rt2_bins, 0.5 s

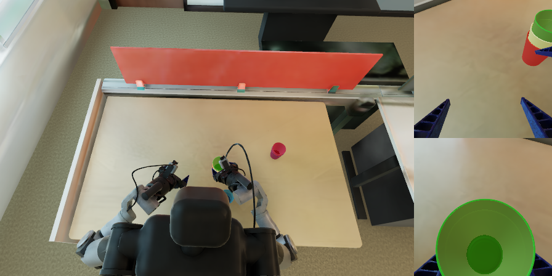R 422 -101 118, 67 47 -57, 57 -82 -1, 76. L 369 98 168, 68 -46 -58, -56 -83 0, 94. Camera -24 -37 1357, 44 0 -90, 3 -100 1

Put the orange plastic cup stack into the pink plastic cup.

0 148 74 136 127 128 90 84 105 79 123 129 127 89 22
